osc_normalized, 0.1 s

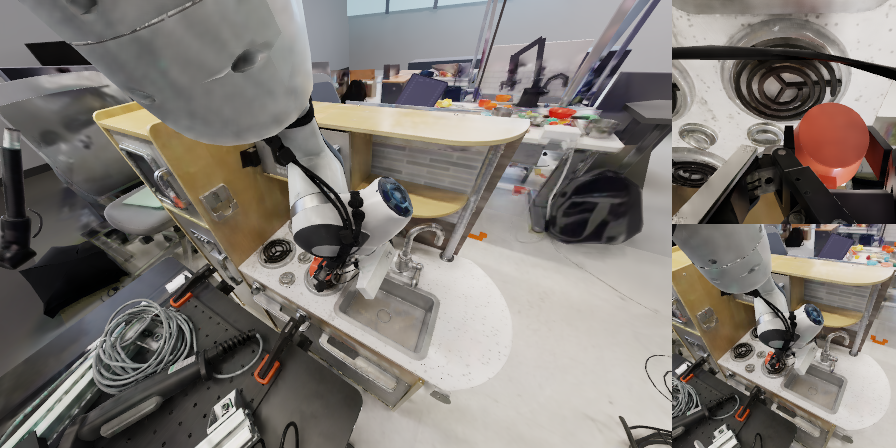R 533 -56 94, -2 47 -88, -100 -4 0, 53. Camera 291 -296 574, 58 44 -68, 55 -83 -7

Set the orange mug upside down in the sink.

[0.005, -0.087, -0.006, -0.089, -0.006, 0.002, 0.69]
